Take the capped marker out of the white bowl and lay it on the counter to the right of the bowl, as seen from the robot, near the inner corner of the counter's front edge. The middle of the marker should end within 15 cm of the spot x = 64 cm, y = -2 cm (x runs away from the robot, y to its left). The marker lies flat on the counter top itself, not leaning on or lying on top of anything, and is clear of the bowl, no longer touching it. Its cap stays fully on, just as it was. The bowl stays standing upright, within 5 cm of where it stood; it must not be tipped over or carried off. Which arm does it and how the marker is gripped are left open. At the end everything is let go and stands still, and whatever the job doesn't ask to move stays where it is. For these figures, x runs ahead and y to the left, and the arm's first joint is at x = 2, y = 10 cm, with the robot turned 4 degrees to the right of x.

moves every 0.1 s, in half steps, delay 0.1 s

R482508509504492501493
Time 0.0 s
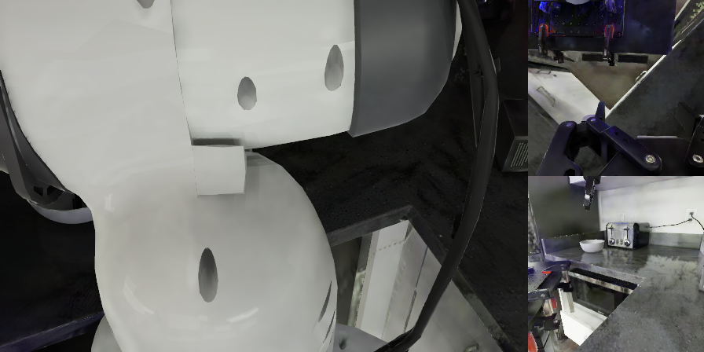C548 R494654402500595470409513541088e493543311

R464516518510482504493
R436530532513474504487
R412542540515470505493
R391554546515468505488
R380562551513468506494
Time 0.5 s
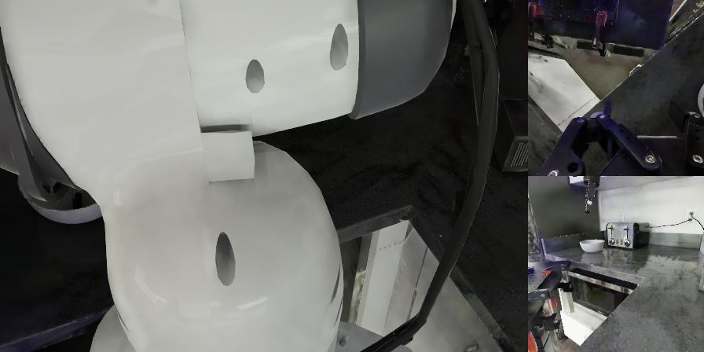C548 R485658407502597477405509530073e493543313

R375566554513470506488
R376568560513470506493
R377568566513470506486
R379570569513472504491
R378574571511472504486
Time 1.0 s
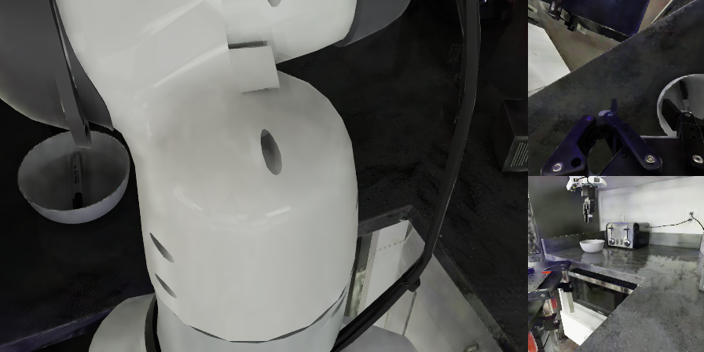C548 R462669417502599487401503510056e493544325

R378576571511472504493
R379582569511472504487
R379586569513474504493
R392586563513474506494
R403584555513474506500
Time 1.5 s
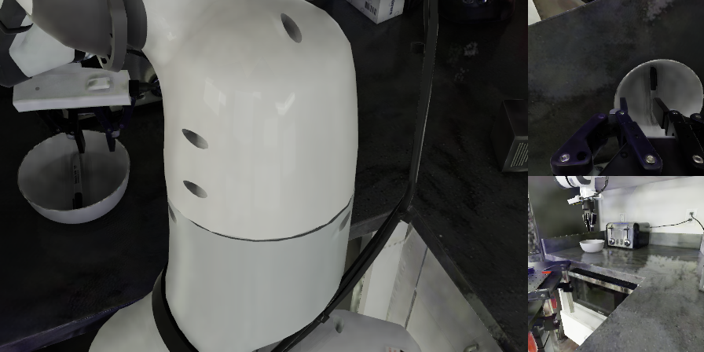C548 R440682428501600497400501491038e492550344

R429570545510482504500
R451558536506490501500
R473536528
R486520520
R496508513
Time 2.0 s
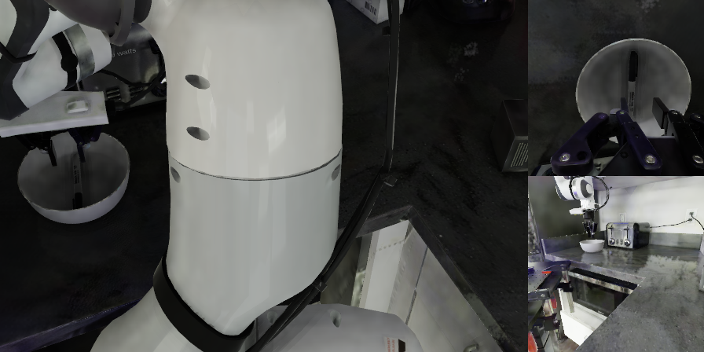C548 R428693433498600501402498480037e490558358

R500502510
R503500507
R503502507
R503502505
hold
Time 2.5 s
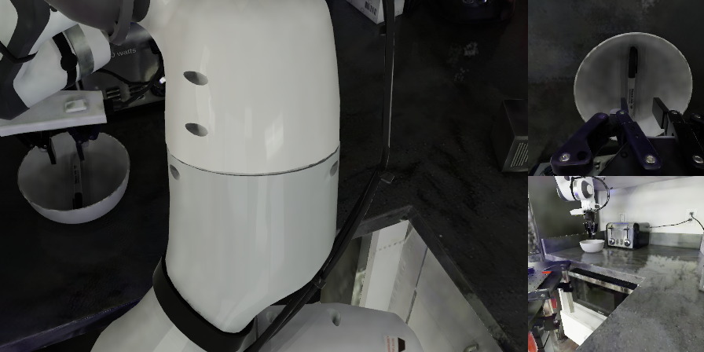C548 R428694434498600502402499480037e489559359

hold
hold
hold
R500522500
R500542502
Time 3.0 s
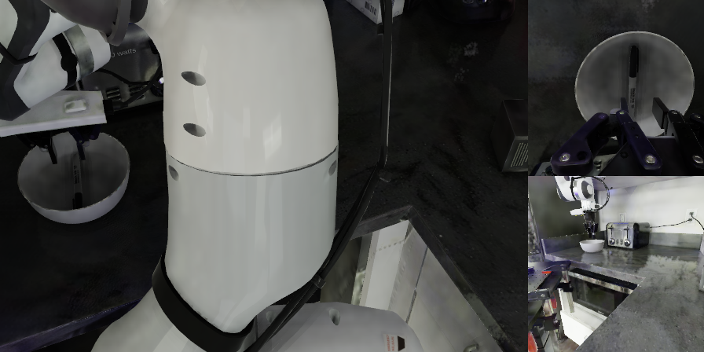C548 R428694435499600503402500481037e489559359

R497568504
R495586503
R493586505
R493578505
R493558507
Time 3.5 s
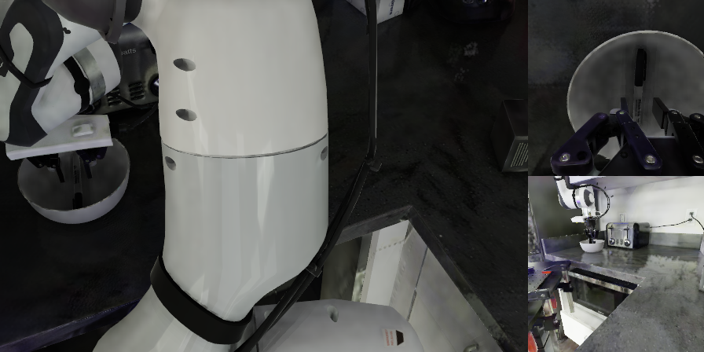C548 R428706435500600503402500481037e487564365

R493540507
R495520507
R495508505
R497500504
hold
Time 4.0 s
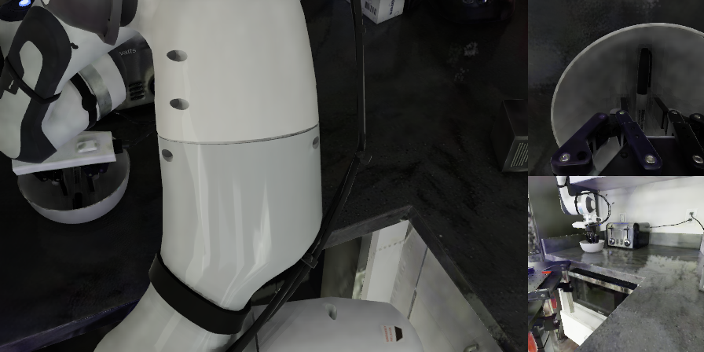C548 R428713435499600502402500481037e486569369

R498498500500500500463
R500498500500500500463
R500500500500500500466
R500500498500500500475
R500500498500500500484
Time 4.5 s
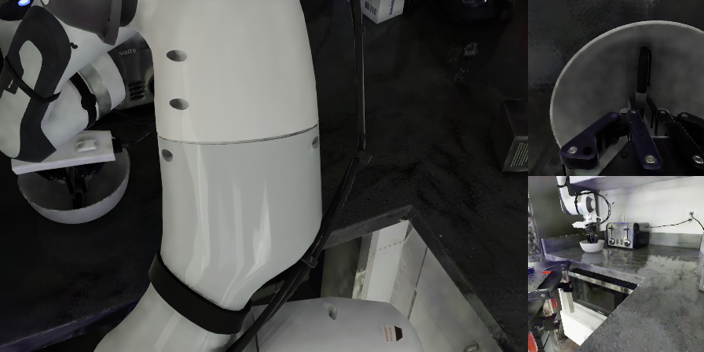C548 R428713436499600502402500481013e486569369

R500500498500500500490
R500500498500500500490
R500500498500500500490
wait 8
R500482500
R500464500
R500434500
R502406498
R515378494
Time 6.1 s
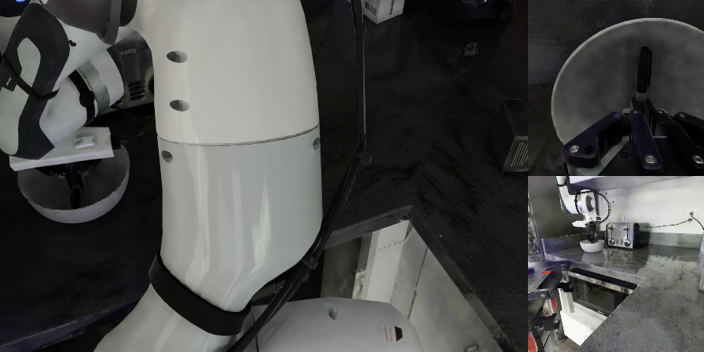C548 R427710437499600504402500481011e486567368

R532360491
R580368495
R624386501494502499490
R668420502494514499490
R692450504494524499490
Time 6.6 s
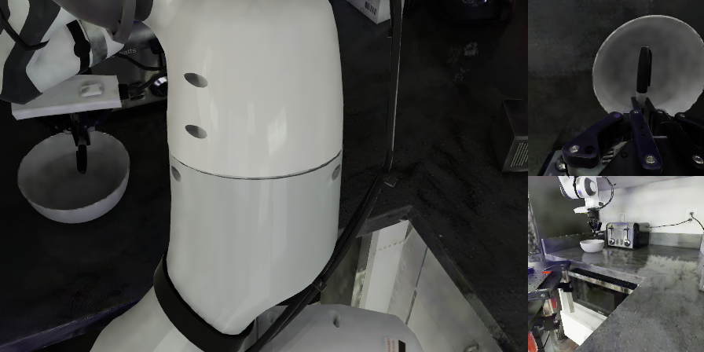C548 R436689441499600505401500484011e491558357

R699474499494530501490
R697488499494534501490
R691494500495536503490
R686498501497536504490
R684502503499536504490
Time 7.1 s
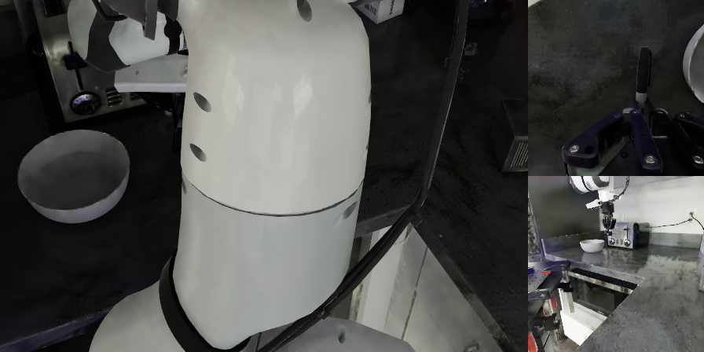C548 R474687445502600503400502506011e501553350

R682506503499536504490
R680510502499536506490
R678514504499536506490
R678520506501536506490
R675528510501536506490
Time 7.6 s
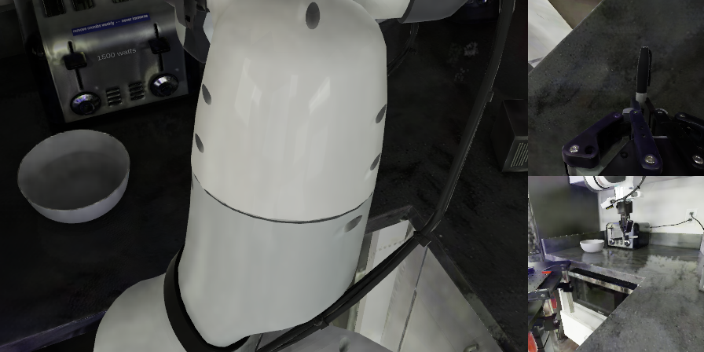C548 R512689446504600502405503532011e509553350

R674536513501536508490
R676540516501536508490
R676548516501536508490
R678552514501536508490
R662556511501536506490
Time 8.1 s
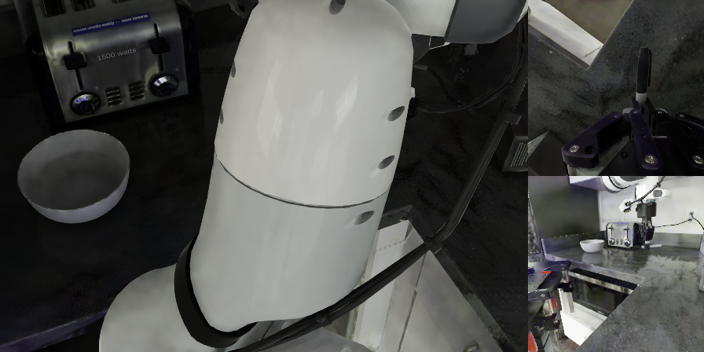C548 R548694444505600502417503556011e519557353

R648558511501536506490
R622560511501528506490
R602560509503522509490
R576560509503512509490
R559558508503506507490
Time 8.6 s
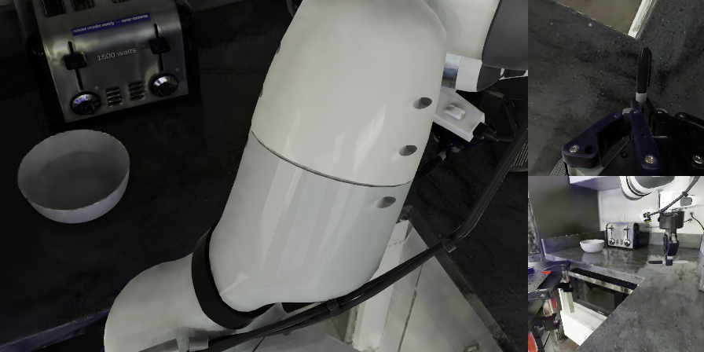C548 R575703442505600501429503571011e529565359

R539554509503502507490
R525550510503498507490
R512540510503498507490
R506532511503498507490
R504524511501498506490
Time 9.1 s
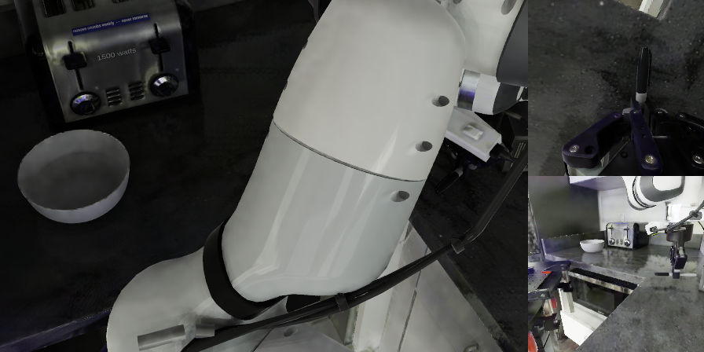C548 R582712442505600501431503573011e534571362

R503520509501496506490
R503516509501496506490
R501516508501496506490
R501512506503498507490
R501510506503498507490
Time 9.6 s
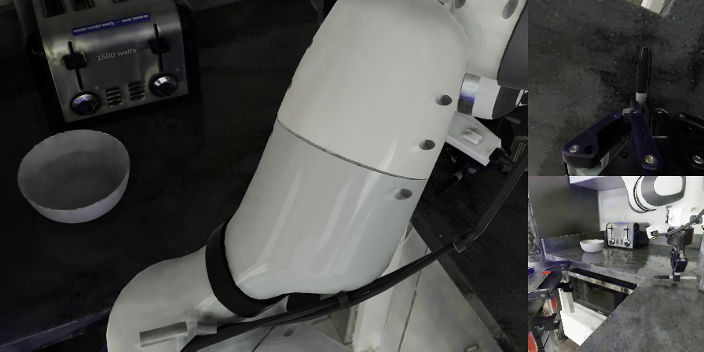C548 R582714442504600501431503573011e535573363

R499508506503498507490
R499508506501498506490
R499508506
R497506506
R497504504
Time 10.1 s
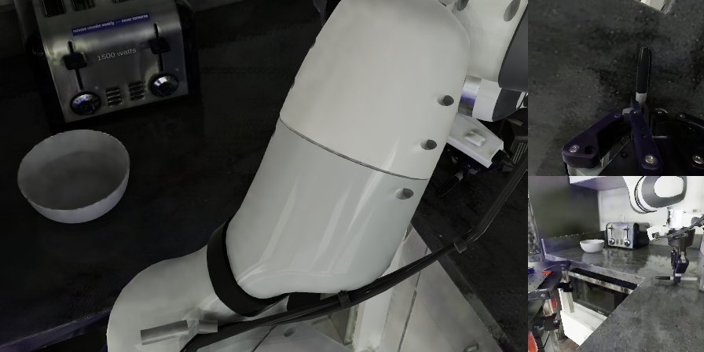C548 R583715443503600501431501572011e536574364

R496500501
R496498499
R496496497
R497498495
R497498495
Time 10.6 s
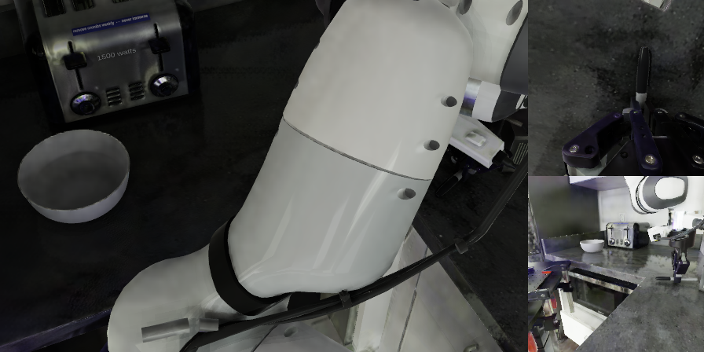C548 R583715443502600502431500572011e536575364

R499498496
R498498498
hold
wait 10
R500496498500500500516
R500498498500500500516
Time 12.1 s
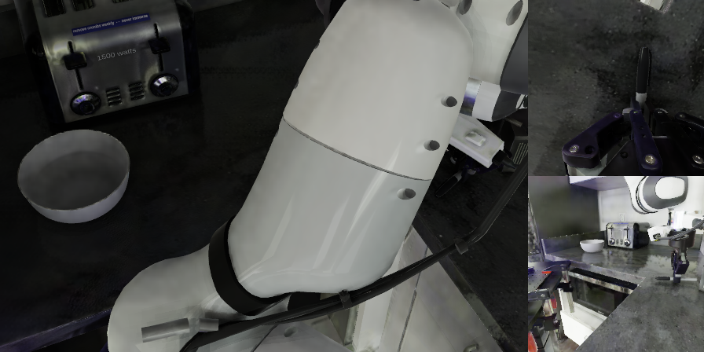C548 R582715443502600501431500572011e536575364

R500498498500500500516
R498500498500500500507
hold
hold
hold
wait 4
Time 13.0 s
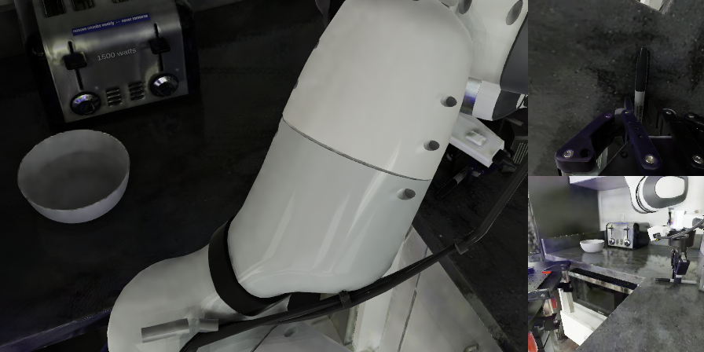C548 R582715443502600501431500572027e536574364

R500484500500500500522
R500466500502500498522
R497440493500500500533
R491418484500500500524
R483404471500500500529
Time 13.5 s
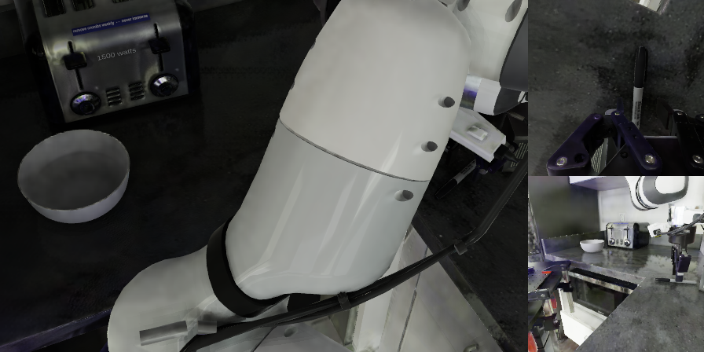C548 R582711443502600501430500572051e535572362

R476400459500500500520
R474414453500500500524
R472430451500500502516
R478458464502500502513
R486478477502500502506
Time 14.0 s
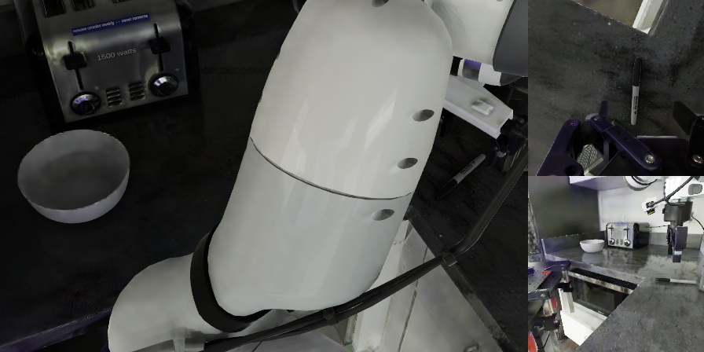C548 R579696438503600501431501572085e530562354

R494492489
hold
hold
R501500504
R501500506
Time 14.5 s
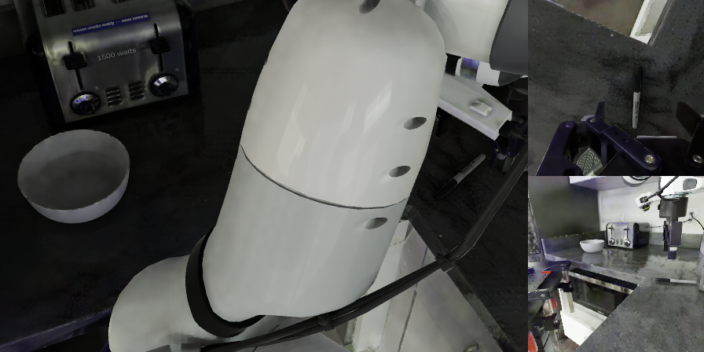C548 R578694435502600501431501572088e528559351

R503500507
R503500505
R503500505
R503500505
R503500505
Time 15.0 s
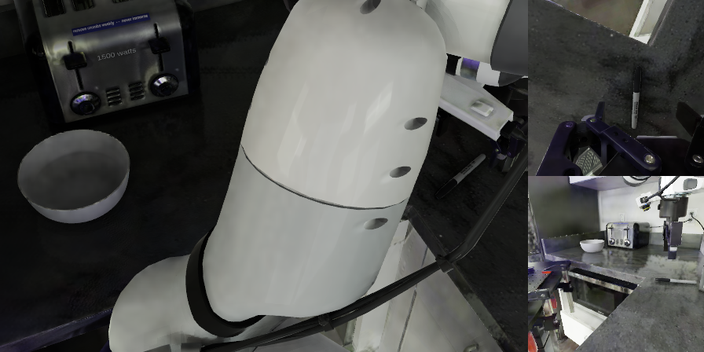C548 R578694435501600501430500572088e528559351

R503500505
R501500504
hold
hold
hold
hold
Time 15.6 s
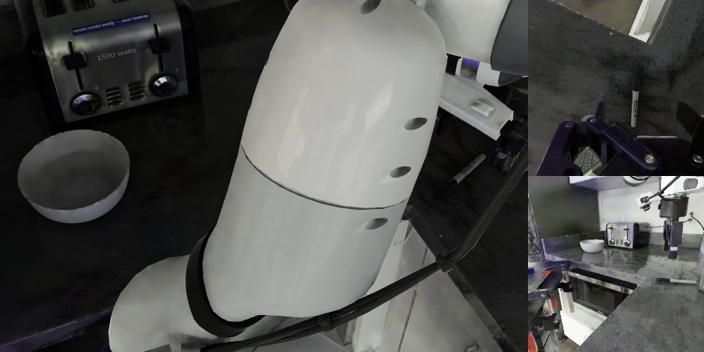C548 R578694435502600502430500572088e528559351

hold
hold
hold
hold
hold
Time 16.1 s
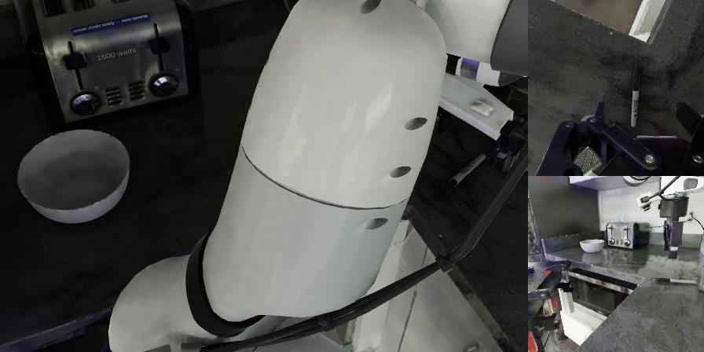C548 R578694435502600502430500572088e528559351

hold
hold
hold
hold
hold
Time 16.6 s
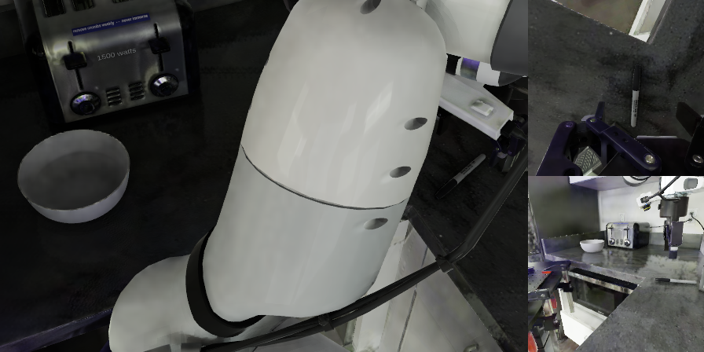C548 R578694435502600502430500572088e528559351

done
